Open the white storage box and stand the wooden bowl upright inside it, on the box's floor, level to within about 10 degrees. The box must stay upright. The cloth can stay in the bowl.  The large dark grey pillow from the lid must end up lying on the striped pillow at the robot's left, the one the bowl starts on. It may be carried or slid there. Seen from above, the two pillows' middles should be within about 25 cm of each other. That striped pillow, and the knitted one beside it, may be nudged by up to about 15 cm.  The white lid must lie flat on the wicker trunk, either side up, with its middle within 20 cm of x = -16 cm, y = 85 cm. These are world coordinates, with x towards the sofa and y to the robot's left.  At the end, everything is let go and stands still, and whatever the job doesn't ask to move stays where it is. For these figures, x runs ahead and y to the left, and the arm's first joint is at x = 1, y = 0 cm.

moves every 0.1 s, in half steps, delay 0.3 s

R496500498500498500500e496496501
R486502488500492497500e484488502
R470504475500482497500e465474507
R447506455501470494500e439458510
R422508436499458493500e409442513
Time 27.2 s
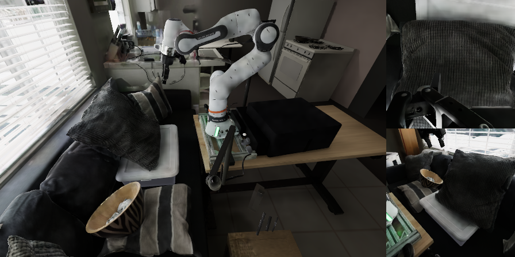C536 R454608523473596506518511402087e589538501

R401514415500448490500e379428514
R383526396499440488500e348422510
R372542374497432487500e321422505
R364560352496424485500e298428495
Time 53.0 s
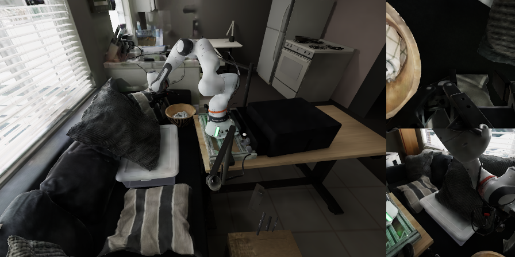C536 R416704605496600498414495450051e500567562

R401432491477530538500
R400432489477530538500
R400434492474530538500
R400436492474532538500
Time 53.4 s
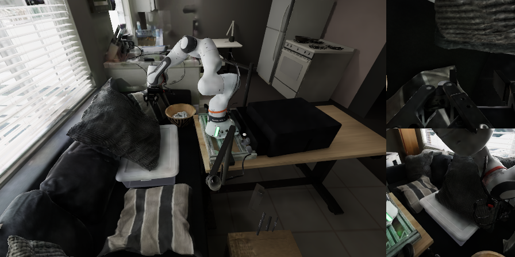C536 R404693602479597487411475462051e505566564

R398440496472532539500
R426464502481524528500
R453488509488516517500e497526512
R477506513495512509500
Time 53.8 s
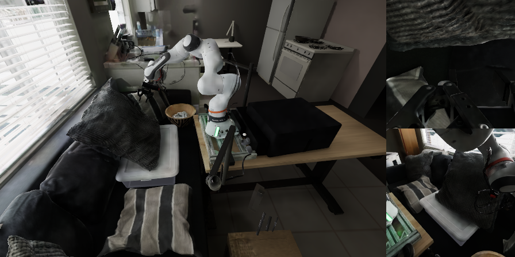C536 R388679598457588479414453481051e508566566

R485510514497508505500
R489512511500506503500
R490512513
R490510510
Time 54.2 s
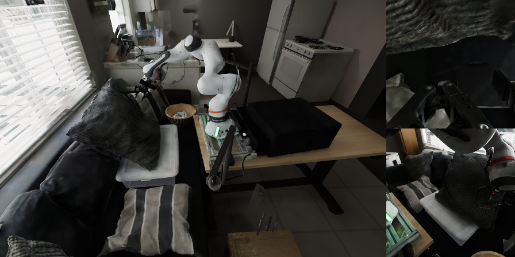C536 R384676598450584477416447488051e509568567

R492510509
R495506506
R498504504
hold
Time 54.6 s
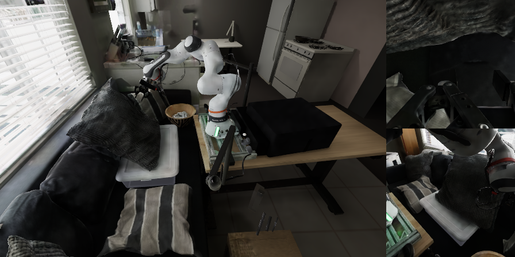C536 R383677599449583477417446489051e509569568

hold
hold
hold
R504498499
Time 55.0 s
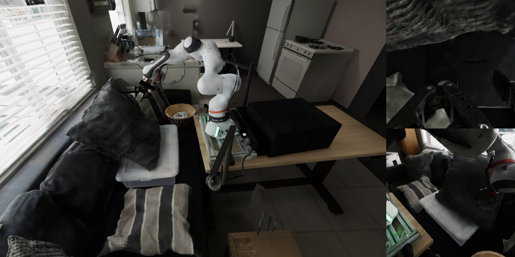C536 R382678599448583478417445490051e508570568

R503498498
R503498498
R503498498
R503498498
R490518497
R478538494
R465556491
R453568491
R447578493
R445582497
R444582500
